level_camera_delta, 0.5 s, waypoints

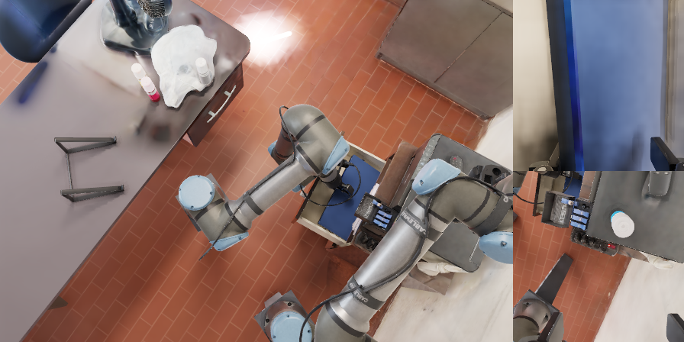R 498 994 90, -4 99 -16, 97 0 -23, 87. L 394 1760 310, 53 79 -30, 69 -61 -39, 72. Camera 2105, 0 97 23, 100 0 0

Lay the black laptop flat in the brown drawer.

R500500500 L500496499499500498501
